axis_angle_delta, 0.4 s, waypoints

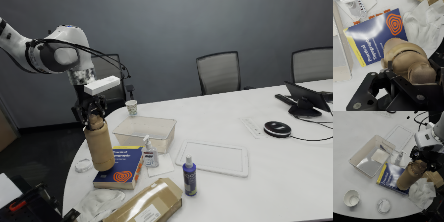R 447 45 301, -6 -1 -100, -99 -12 6, 65. Camera 118 -541 634, 72 52 -46, 54 -84 -10

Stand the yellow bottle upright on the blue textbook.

position: 0.2 0.0 -0.3; rotation: 0.49 0.87 -0.06 0.4; gripper: 2.6
